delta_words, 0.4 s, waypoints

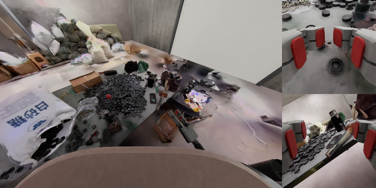R 310 691 379, -39 -10 92, 76 53 38, 106. L -413 782 223, -19 52 84, 98 6 18, 21. Base. Camera 823, -1 75 66, 100 1 0

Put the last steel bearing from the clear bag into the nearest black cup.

L right 25 up 5 near 52 tipnear 5 cw 1 tipright 2 open 1 B500500500
